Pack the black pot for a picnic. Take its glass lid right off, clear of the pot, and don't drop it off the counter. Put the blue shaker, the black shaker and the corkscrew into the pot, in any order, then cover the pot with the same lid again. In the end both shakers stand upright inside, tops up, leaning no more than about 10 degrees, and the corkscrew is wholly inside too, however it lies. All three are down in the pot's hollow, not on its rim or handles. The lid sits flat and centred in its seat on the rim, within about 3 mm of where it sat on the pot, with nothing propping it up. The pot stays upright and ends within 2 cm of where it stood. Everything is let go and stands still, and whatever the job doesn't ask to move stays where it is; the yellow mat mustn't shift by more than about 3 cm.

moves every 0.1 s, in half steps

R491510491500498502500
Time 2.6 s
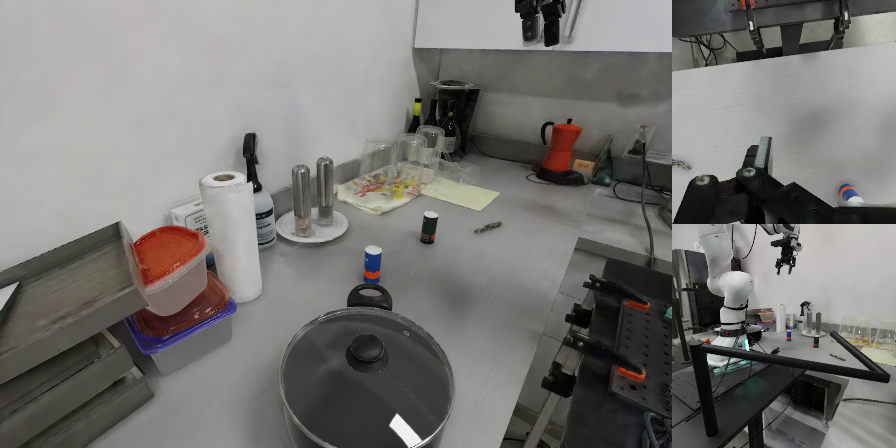C529 R584512402518596480427499432087e657443333

R480520480502496502500
R464538464502494504500
R448554449503490506500
R444564442505492506500
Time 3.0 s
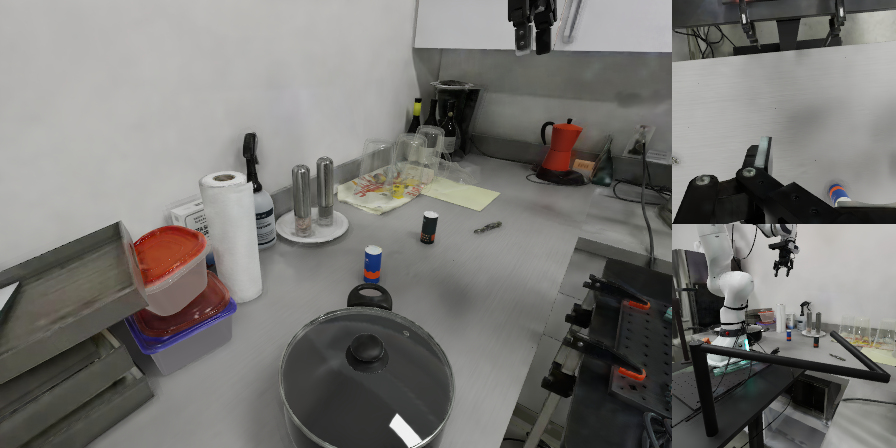C529 R579516398518597481430499429087e657443333

R443566438505492506500
R445566437505492508500
R445566437505492508500
R461550454503496506500
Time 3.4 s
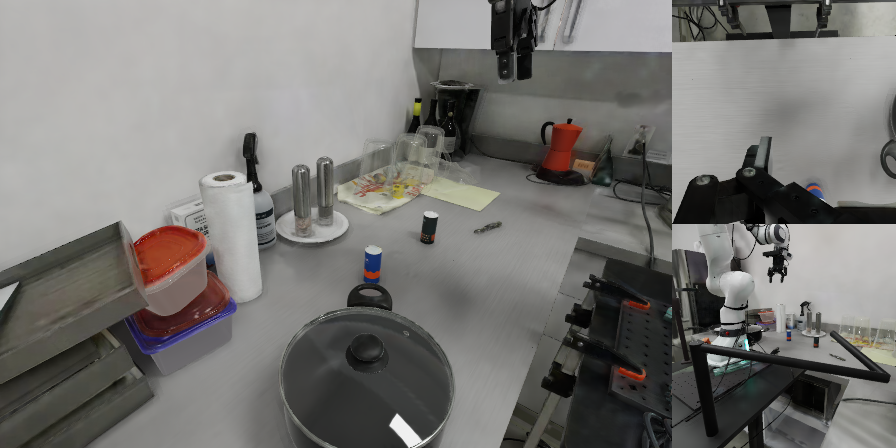C529 R571525389517597484434499425087e656443332

R461550454503496506500
R457552452503496508500
R448558445505494508500
R461546456505498506500
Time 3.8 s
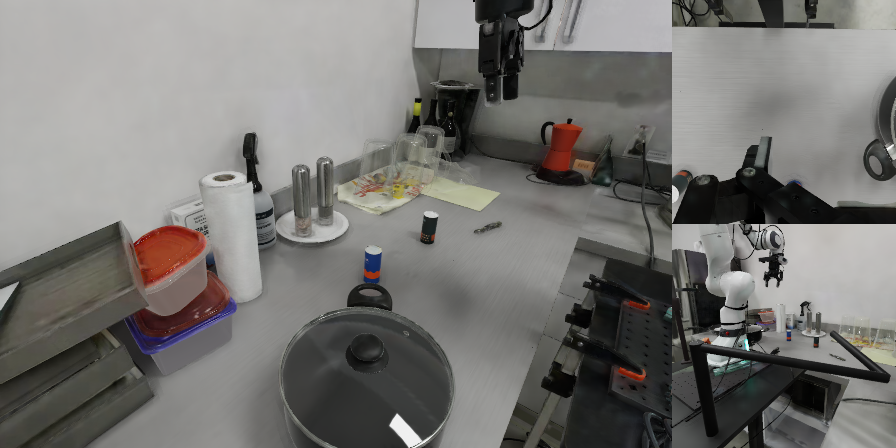C529 R564532383515598486438499422087e655443332

R461548452505496506495
R457552450503496508495
R450558445503494508500
R461548456503496506500
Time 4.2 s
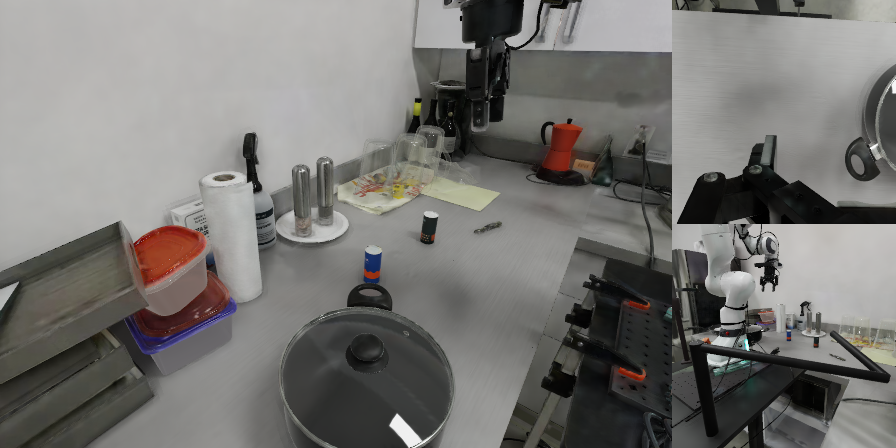C529 R558539377513598489441498419082e653443332

R459550454503496506500
R455552452503496506500
R450558445503494508500
R461546454503496506500
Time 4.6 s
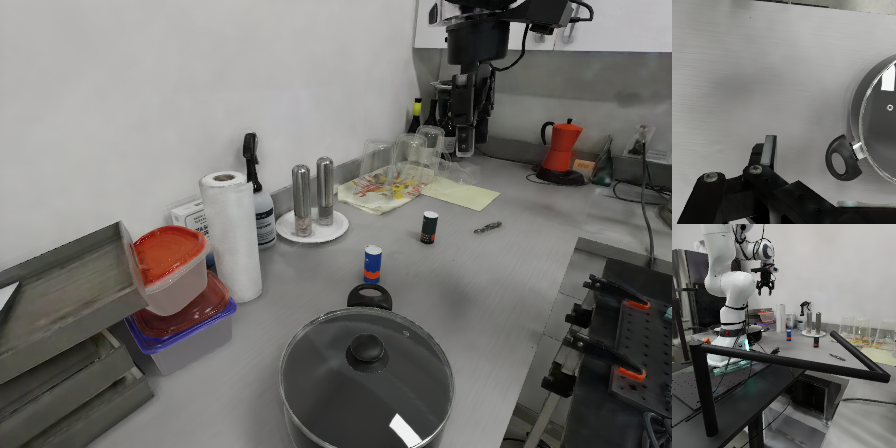C529 R551546370511599491445498417082e649443333

R461548452503496506500
R457550452503496506500
R450556447503494508500
R461546456503496506500
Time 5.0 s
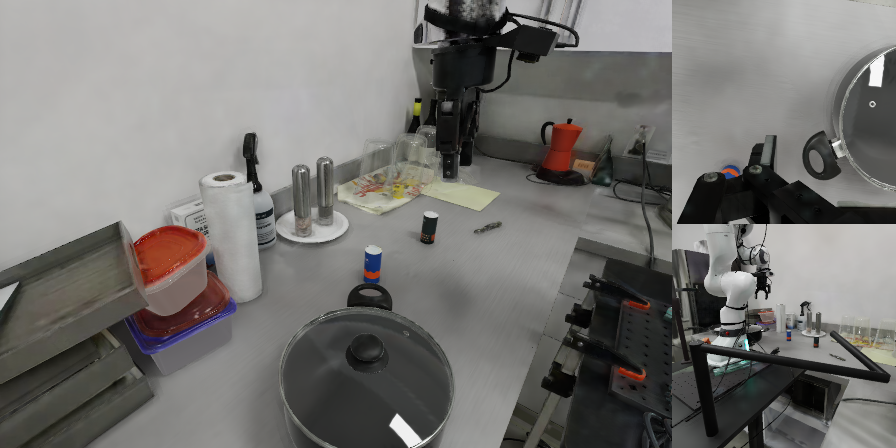C529 R545553364509599492448498414082e645443335

R461548454503496506500
R457552454505496506500
R450558449505494506500
R464546460504496504500
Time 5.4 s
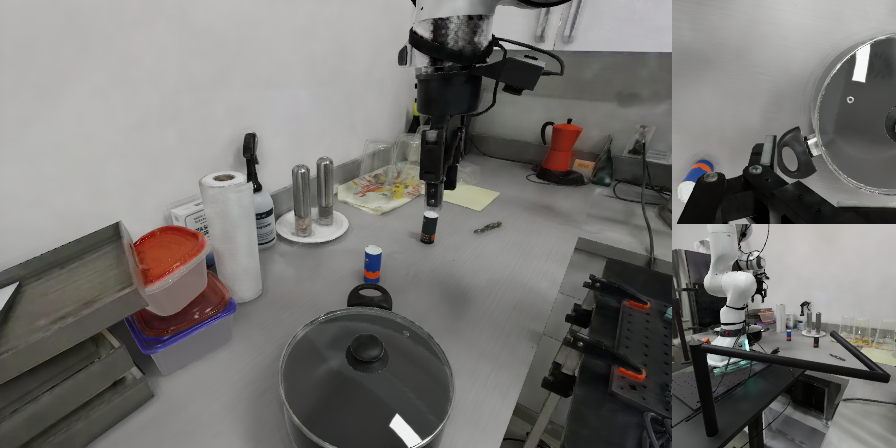C529 R538560357507600493451497413082e640444336

R462548460504494504494
R456550460507494505494
R447554455507492505495
R456542464506494503500
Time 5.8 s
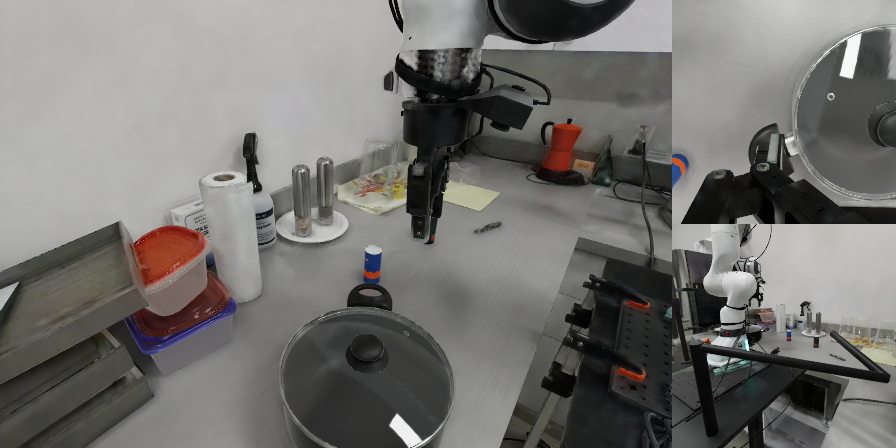C529 R533567350505600495455498411076e634446338

R452544461504494504500
R445546459507494505500
R439552454507492507500
R452542463505494506500
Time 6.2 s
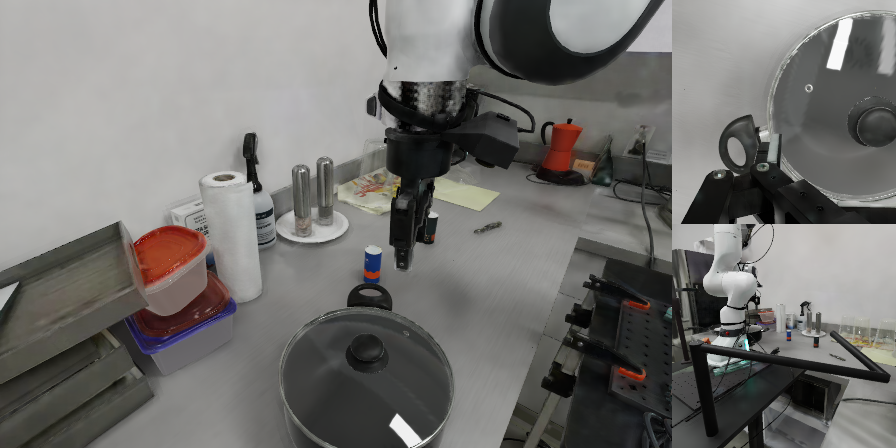C529 R526574344503600497459499409076e627448340

R454542463504494504500
R454536469504496504500
R455532471504496504500
R459530470502496504500
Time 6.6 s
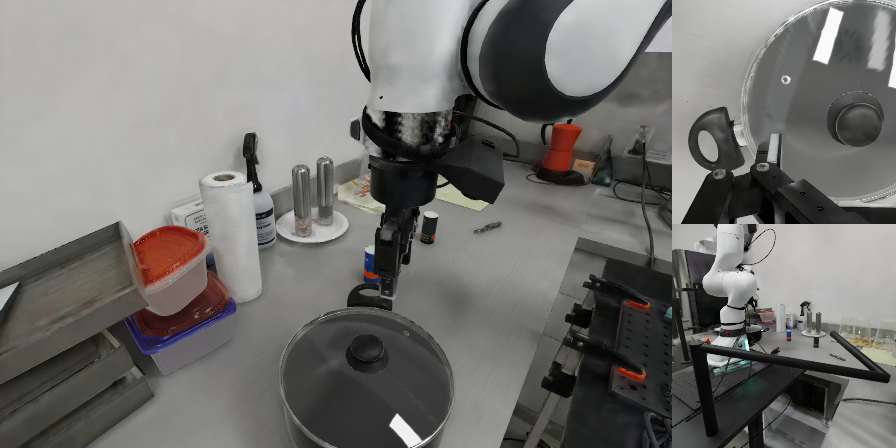C529 R521579339502600498462499408076e621450341

R465526475
R470522481502498504500
R474516485
R476514486
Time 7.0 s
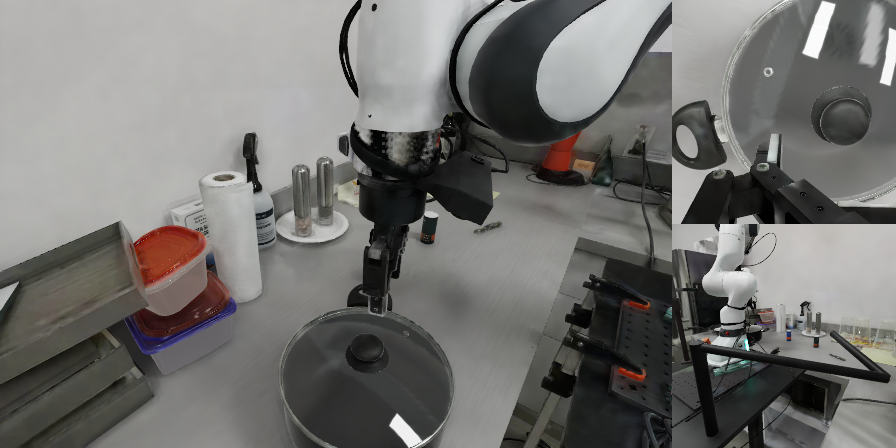C529 R518583336501600498464499407076e616453342

R478512486504498504500
R478512486
R480512486
R483510490
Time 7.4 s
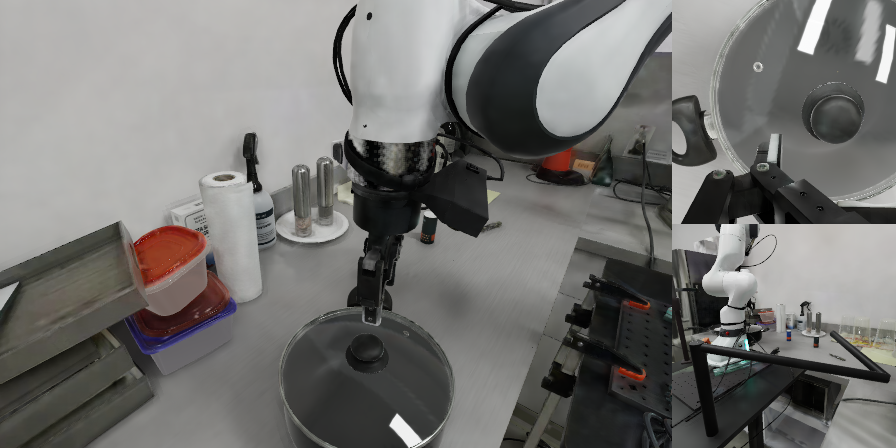C529 R516584334500600499465499406076e614454342

R487506495
R490502499
R492500501
R492500501
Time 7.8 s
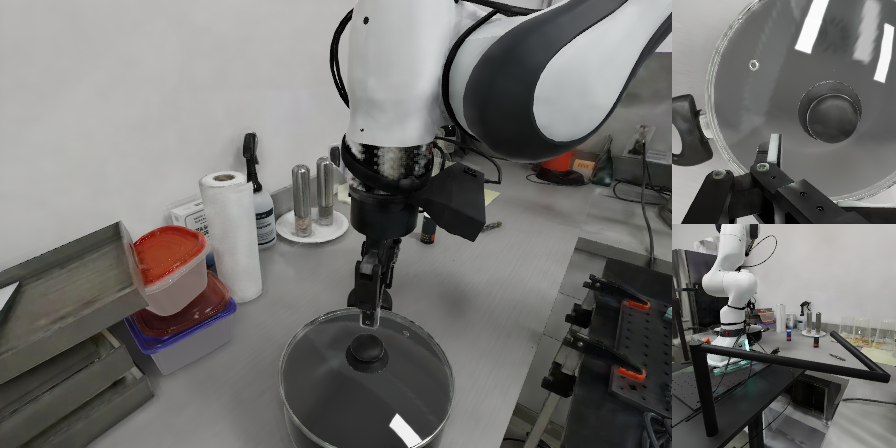C529 R515585334500600499465499406076e614454342

R492500501
R494500499
R496500498
hold
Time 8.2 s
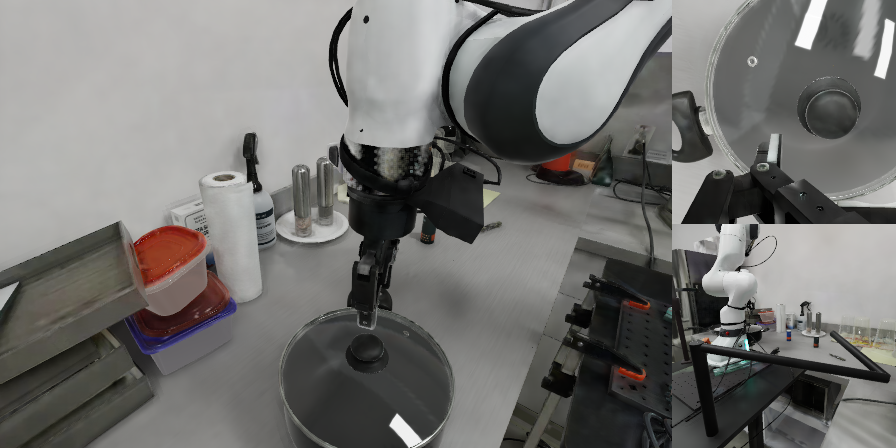C529 R514585334499600500464500407076e613454342

hold
hold
hold
R496522498
R491542495
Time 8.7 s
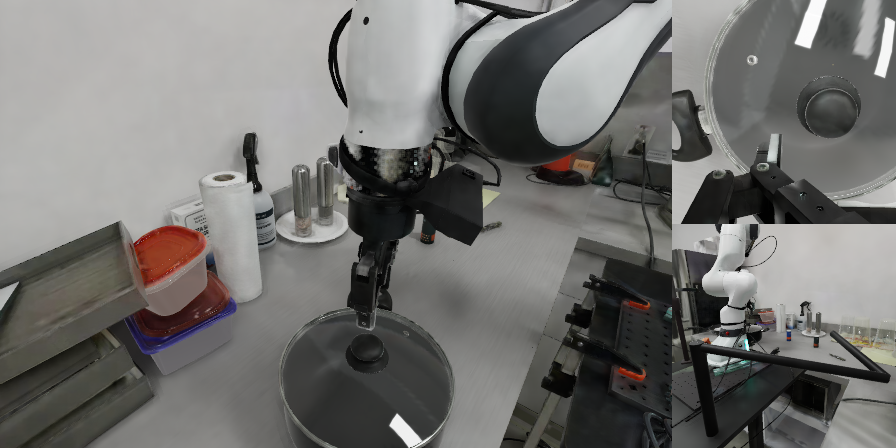C529 R514586334499600501464500407076e612455342

R489566491
R489582491
R491578493
R492570497
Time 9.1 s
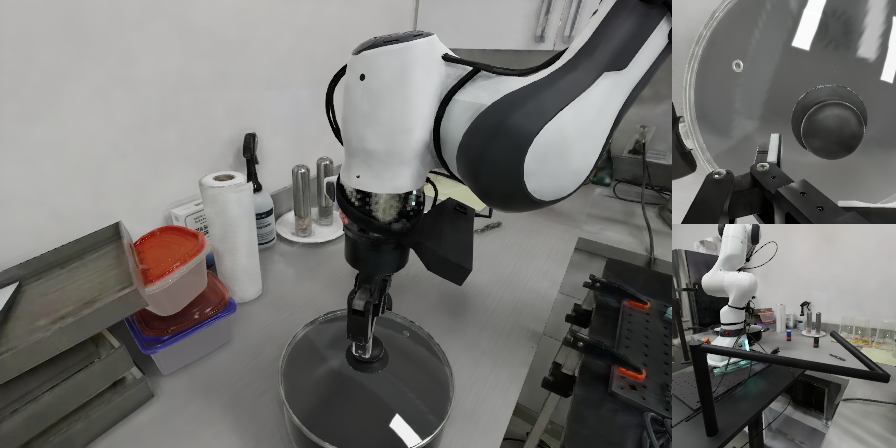C529 R513596333499600501465500407076e606459344

R494550499
R494534501
R496518500
R496508500
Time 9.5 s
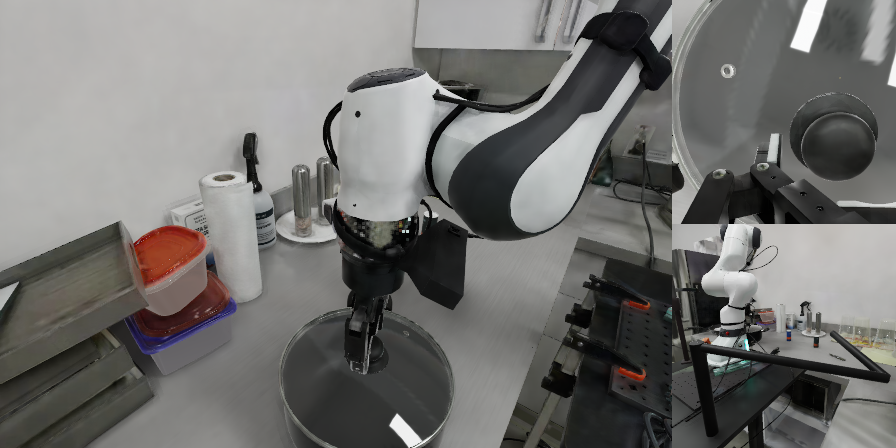C529 R513603332500600500464500407076e602462344

R498502500
R498500502
R498502502500500500495
R500502502500500500495
